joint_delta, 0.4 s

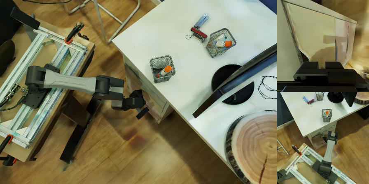R joints 23 203 108 47 -30 63, 343 279 -310, 34 69 -64, -32 -56 -77, 0. Camera 508 -100 1031, -12 26 -96, 90 43 0

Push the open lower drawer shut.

R518500509501524509500
